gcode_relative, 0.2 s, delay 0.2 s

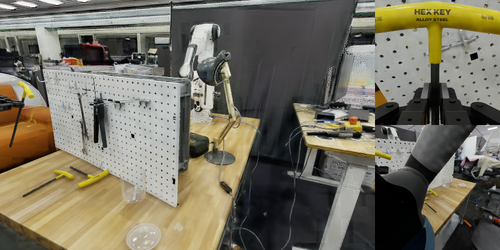R 518 519 283, 95 -6 -30, -16 -94 -30, 8. Camera 151 -465 470, 83 46 -30, 49 -87 3

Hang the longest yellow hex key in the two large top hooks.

G91 G1 X22.6 Y17.9 Z19.0 A-3.5 B-3.1 C0.6 S0.2
